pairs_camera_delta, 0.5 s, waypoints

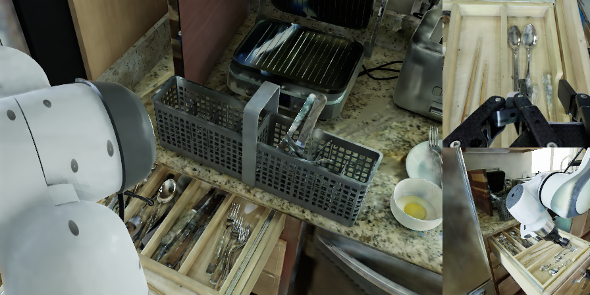R -244 260 943, 55 77 31, -50 61 -62, 40. Camera 871, 0 -68 -74

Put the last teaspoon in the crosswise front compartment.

position x=+15 y=-90 z=-77 rotation rx=-1.2 ry=-0.6 rz=+0.3 grip=+48
